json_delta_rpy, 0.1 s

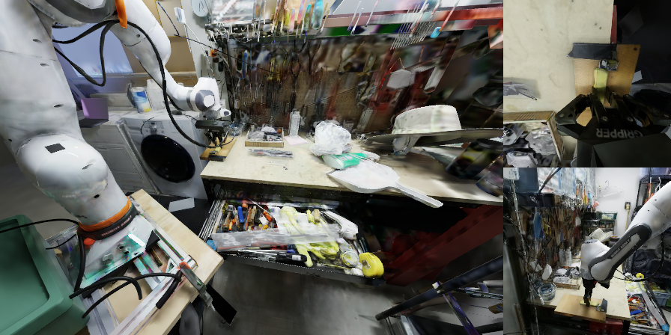R 530 92 37, 0 0 -100, -43 90 0, 27. Camera 30 -523 442, 64 49 -59, 59 -81 -2

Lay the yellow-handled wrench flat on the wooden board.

{"arm": {"position": {"x": 1.2, "y": -0.4, "z": -0.4}, "grip": 0.05}}
